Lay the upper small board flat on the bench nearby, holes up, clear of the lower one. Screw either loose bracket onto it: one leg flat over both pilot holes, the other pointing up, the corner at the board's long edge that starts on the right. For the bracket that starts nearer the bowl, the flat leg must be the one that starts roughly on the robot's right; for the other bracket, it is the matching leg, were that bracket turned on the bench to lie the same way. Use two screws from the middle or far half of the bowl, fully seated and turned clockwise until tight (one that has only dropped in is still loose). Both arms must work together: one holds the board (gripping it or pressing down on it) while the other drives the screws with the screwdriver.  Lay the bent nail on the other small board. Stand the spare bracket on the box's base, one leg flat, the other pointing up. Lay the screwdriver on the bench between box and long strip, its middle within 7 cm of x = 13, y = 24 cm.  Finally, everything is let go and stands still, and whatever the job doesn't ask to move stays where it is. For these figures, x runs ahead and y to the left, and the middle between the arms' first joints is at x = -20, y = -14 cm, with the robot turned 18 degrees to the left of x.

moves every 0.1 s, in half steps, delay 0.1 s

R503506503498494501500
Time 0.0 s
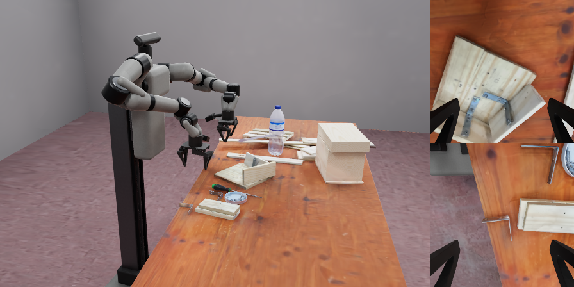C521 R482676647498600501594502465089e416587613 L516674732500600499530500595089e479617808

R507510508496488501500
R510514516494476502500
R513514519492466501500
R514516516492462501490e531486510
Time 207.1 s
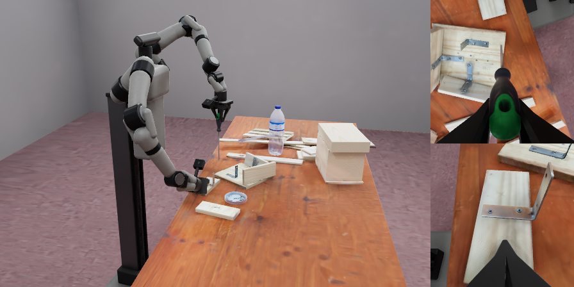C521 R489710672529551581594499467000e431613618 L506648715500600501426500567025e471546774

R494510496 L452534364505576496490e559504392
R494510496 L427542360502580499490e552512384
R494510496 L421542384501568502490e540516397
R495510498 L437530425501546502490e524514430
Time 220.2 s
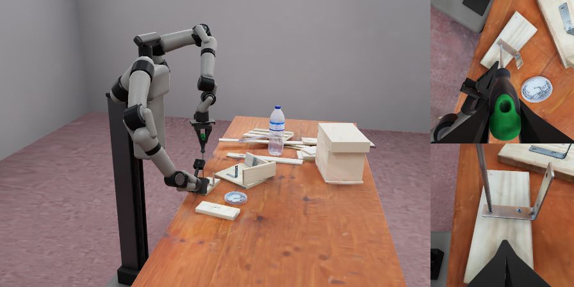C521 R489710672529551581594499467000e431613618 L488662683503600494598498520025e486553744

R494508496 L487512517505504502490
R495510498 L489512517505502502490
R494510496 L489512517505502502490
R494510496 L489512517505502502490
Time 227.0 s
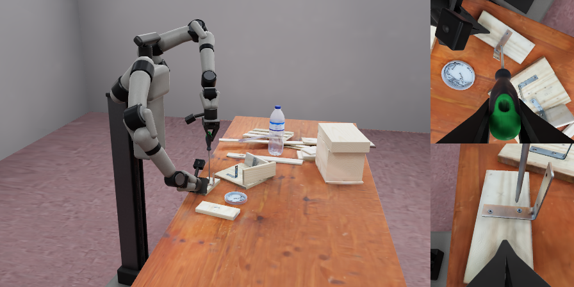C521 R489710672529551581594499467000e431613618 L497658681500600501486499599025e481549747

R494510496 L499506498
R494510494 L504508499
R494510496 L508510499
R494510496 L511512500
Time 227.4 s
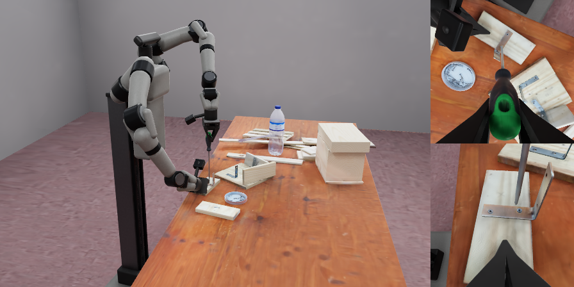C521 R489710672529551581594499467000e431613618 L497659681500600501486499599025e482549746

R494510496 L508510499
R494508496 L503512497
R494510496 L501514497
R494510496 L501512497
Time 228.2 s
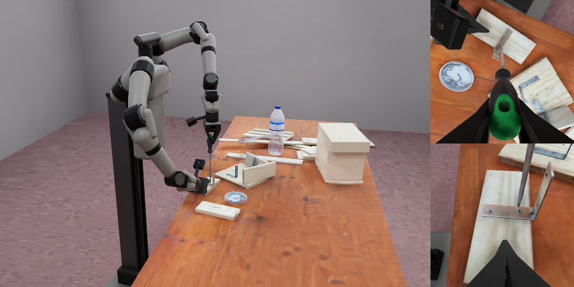C521 R489710672529551581594499467000e431613618 L498661682500600501486499599025e483551746

R494510494 L501506497
R494510496 L501506497
R494510496 L501504497
R494510496
R494510496
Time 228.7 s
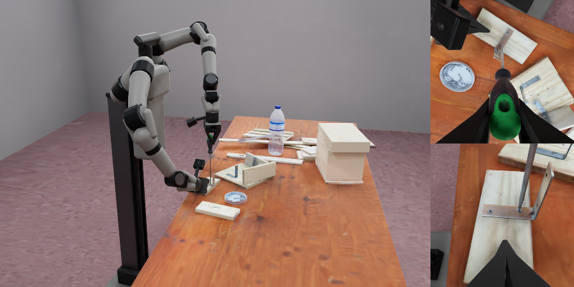C521 R489710672529551581594499467000e431613618 L498661681500600501486499599025e483551745

R494510496
R494510496
R494510494 L494492500
R494510496 L487484500
R494510496 L489486500
R494510494 L493492505
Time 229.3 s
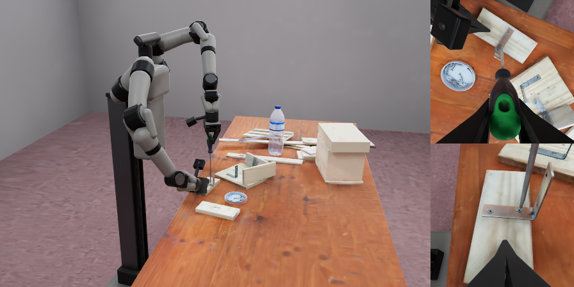C521 R489710672529551581594499467000e431613618 L497661681501600501487499599025e482550745

R494510496 L501498504
R494510494 L503500503
R494510496 L505502502
R494510496 L505502502
R494510496 L505504502
R494510496 L503506501
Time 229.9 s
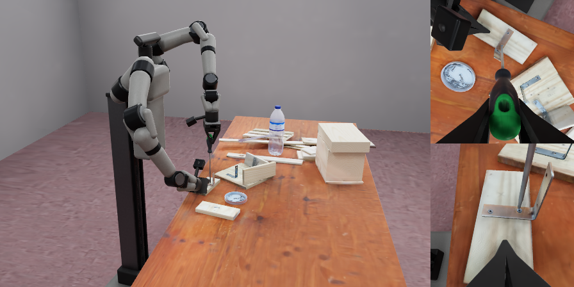C521 R489710672529551581594499467000e431613618 L498661681500600501487499599025e483550745

R494510496 L501506502
R494510496 L503504501
R494510496
R494508496
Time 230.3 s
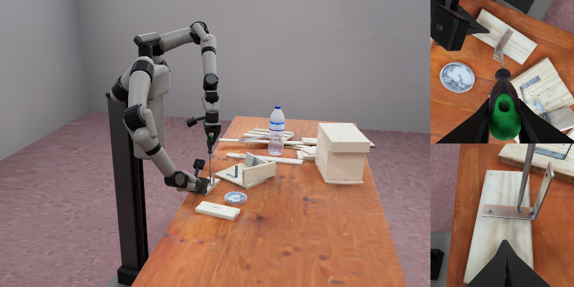C521 R489710672529551581594499467000e431613618 L498662682500600501487499599025e483551745

R494510496
R494510496
R494510496
R494510496
R494510494
R494510496
R494510496 L495492498
R494510496 L489484498
R494510496 L492488501
R494510496 L492494503
R494510496 L501498502
R494510496 L503500503
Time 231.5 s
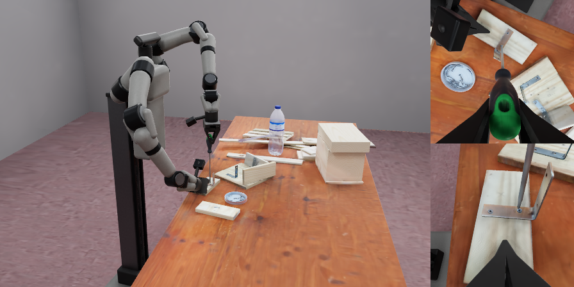C521 R489710672529551581594499467000e431613618 L498661681500600501487499599025e482550745

R494510494 L504502505
R494510494 L504502505
R494510496 L505504502
R494510496 L503506501
R494510496 L498506501
R494510494 L498504501
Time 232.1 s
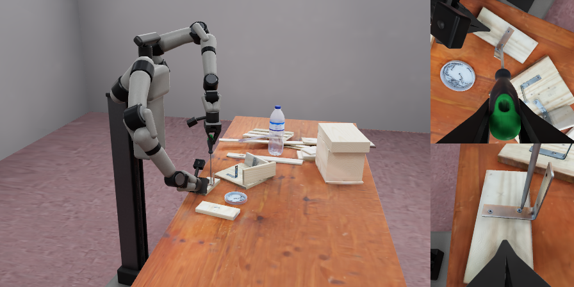C521 R489710672529551581594499467000e431613618 L499661681500600501487500599025e483551745

R494510496
R494510496
R494510494
R494510496
R494510496
R494510494
R494510496
R494510496
R494510496 L494492500
R494510496 L487484500
R494510494 L490484501
R494510494 L492490503
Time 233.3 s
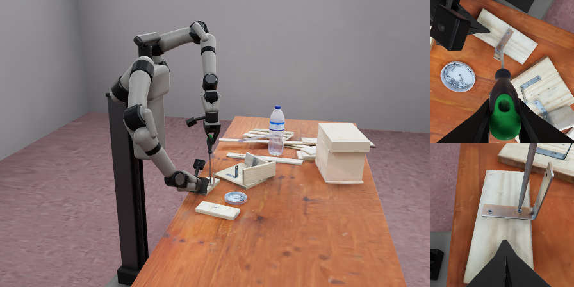C521 R489710672529551581594499467000e431613618 L497661681500600501488499599025e483550745

R494510496 L503496503
R496508495 L505500502
R494510496 L507500502
R494510496 L507500502
R494510496 L504502501
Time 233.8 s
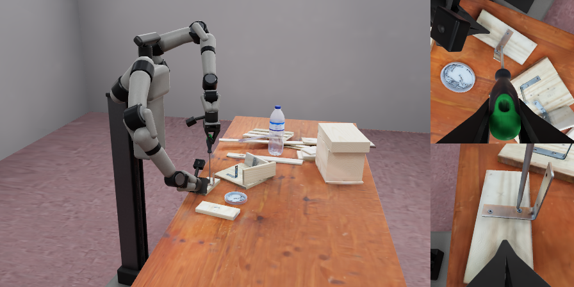C521 R489710672529551581594499467000e431613618 L498661681500600501487499599025e483550745

R494510496 L500504500
R494510496 L501504502
R494510496 L503504501
R494510496
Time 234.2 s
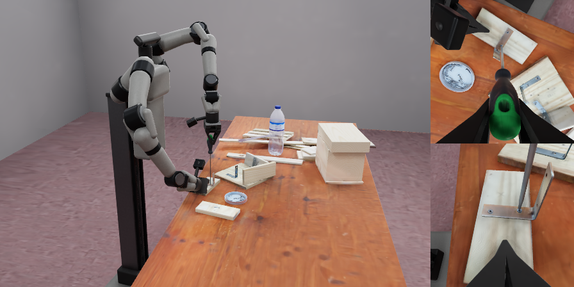C521 R489710672529551581594499467000e431613618 L498662682500600501487499599025e483551745

R494510496
R494510494
R494510494
R494508496
R494510496
R494510494
R494510494
R494510496 L498500501
R494510496 L498502501
R494510494
R494510494
R494510496
R494510496
R494510496
R494510496
R494510494
R494510494
R494510496 L499502503
R494510496 L498504507
R494510496 L499504509
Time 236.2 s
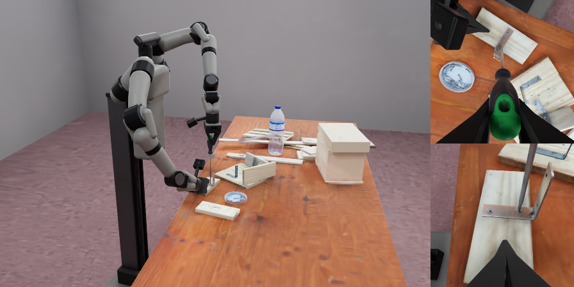C521 R489710672529551581594499467000e431613618 L498662682500600500487500599025e483551745

R494510494 L498506511
R494510496 L496508514
R494510496 L497508516
R494510494 L495510517
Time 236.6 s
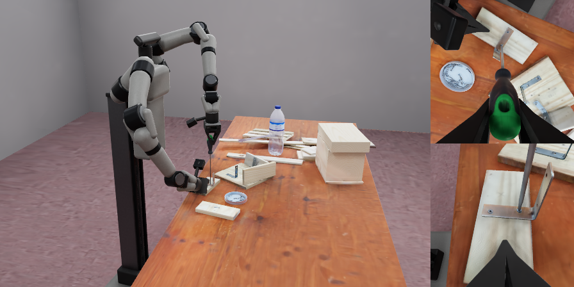C521 R489710672529551581594499467000e431613618 L498662682501600499487501599025e483551746

R494510496 L496510518
R494510496 L495512521
R494510494 L495512521
R494510494 L496512518
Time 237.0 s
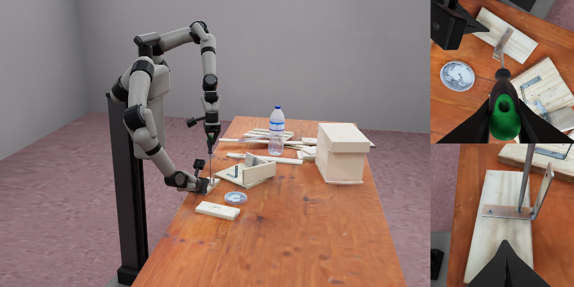C521 R489710672529551581594499467000e431613618 L498662683501600498487502599025e483550747

R494510496 L495512517
R494510496 L495512517
R494510496 L495512517
R494510494 L495512517
R494510494 L495512517
R494510496 L495512517
R494510496 L492512520
R494510496 L489514523
R494510494 L489516523
R494510494 L490514520505514502490
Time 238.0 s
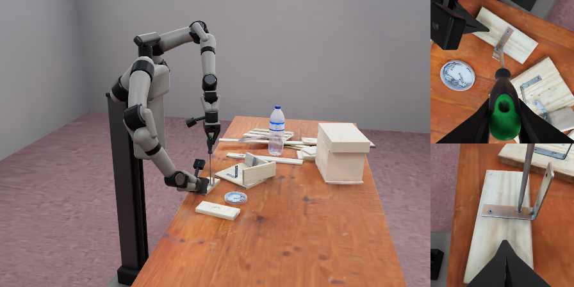C521 R489710672529551581594499467000e431613618 L498662683502600498487502599025e482550747

R494508496 L490514519505530502490
R494510496 L490514519506534504490
R494510494 L491516518506534504490
R494510494 L490516514508534504490
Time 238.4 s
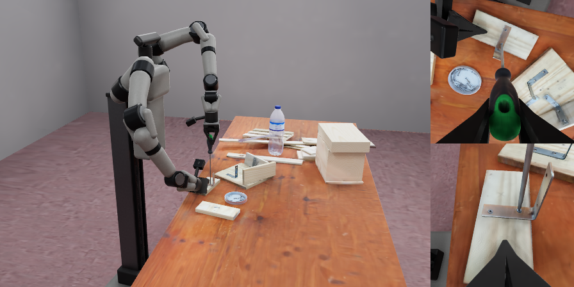C521 R489710672529551581594499467000e431613618 L498662683503600497507503600025e482550747

R494510496 L490516514508534504490
R494510496 L489516517508522504490
R494510496 L489516517506508504490
R494510496 L489514517506502504490
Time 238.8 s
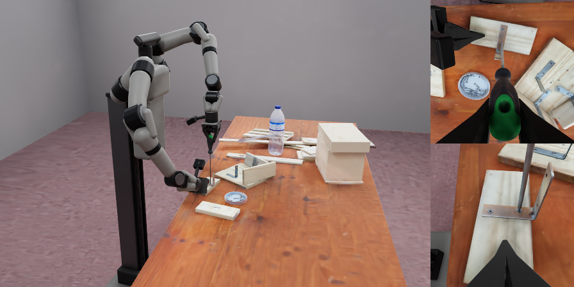C521 R489710672529551581594499467000e431613618 L498662682502600497524503597025e483551746

R494510494 L489514517508502504490
R494510494 L490514519508502504490
R494510496 L489514517506502504490
R494510496 L490514519508500504490
R494510496 L490514519508500504490
R494510496 L488516521506500504490
R494510496 L487518524507500502490
R494510496 L487518522508516504490
R494510496 L487518522508530504490
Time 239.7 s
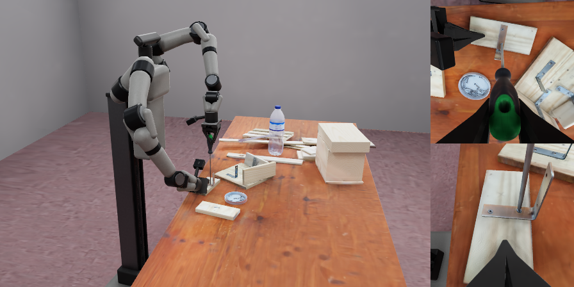C521 R489710672529551581594499467000e431613618 L498662683503600496526503596025e483551746

R494508496 L488518519508536504490
R494510496 L487518517508536504490
R494510496 L487518517508536504490
R494510494 L484518516510536503490
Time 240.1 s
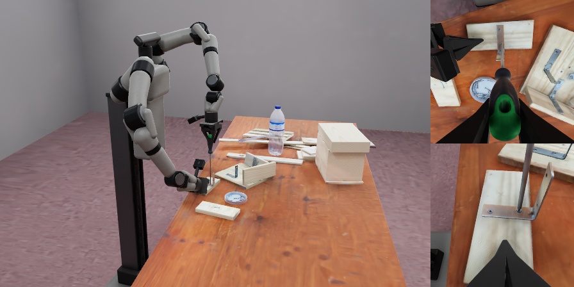C521 R489710672529551581594499467000e431613618 L498662682502600495551503586025e483551745

R494510494 L485518518510522503490
R494510496 L486518520508508504490
R494510496 L488518521508504504490
R494510496 L488518521508502504490
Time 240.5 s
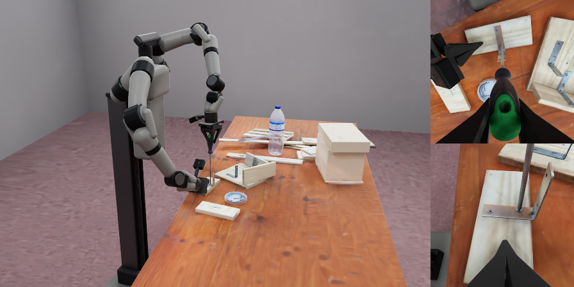C521 R489710672529551581594499467000e431613618 L498662682503600496558502581025e484552743

R494510496 L488518521508502504490
R494510496 L488518521508502504490
R494510496 L488518519508502504490
R494510494 L488518521508502504490
R494510494 L490516519508502504490
R494510496 L491516516508502504490
R494510494 L488516515508516504490
R494510496 L486516515507530502490
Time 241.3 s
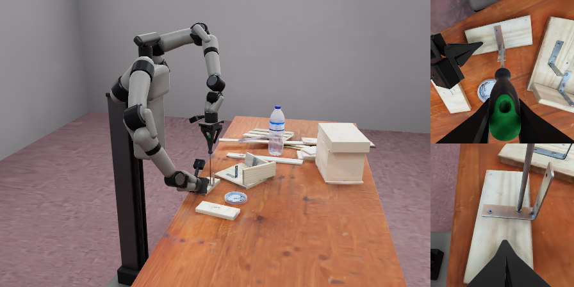C521 R489710672529551581594499467000e431613618 L498662682502600496562502579025e484552743

R494510496 L486516515507536502490
R494510496 L486516515508536504490
R494510496 L486516515508536504490
R494510496 L486516515507536502490
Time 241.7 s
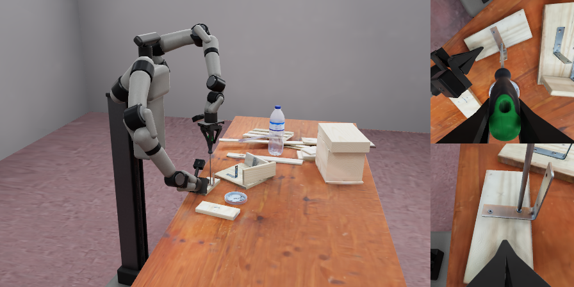C521 R489710672529551581594499467000e431613618 L497662681502600496579501561025e485553742

R494510496 L484516514507536502490
R494510496 L484516516508536504490
R494510496 L484516516508536504490
R494510496 L486516515507536502490
